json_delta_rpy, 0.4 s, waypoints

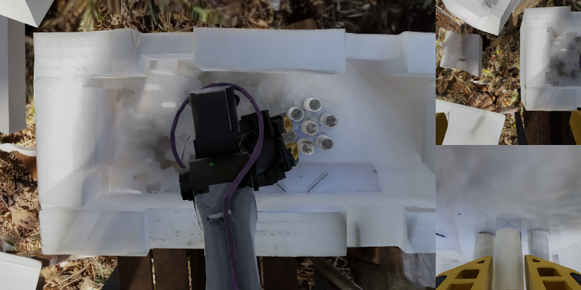R 372 -189 37, 16 -55 -82, 96 28 0, 20. L 275 200 389, 48 2 -88, 1 -100 -1, 93. Camera 442 -113 869, -10 3 -99, 0 -100 -3

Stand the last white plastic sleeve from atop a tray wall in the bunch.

{"right": {"position": {"x": 1.2, "y": -0.4, "z": -7.1}, "rotation": {"roll": 0.0, "pitch": -0.3, "yaw": 0.0}, "grip": 0.08}, "left": {"position": {"x": -0.1, "y": 0.2, "z": 0.1}}}
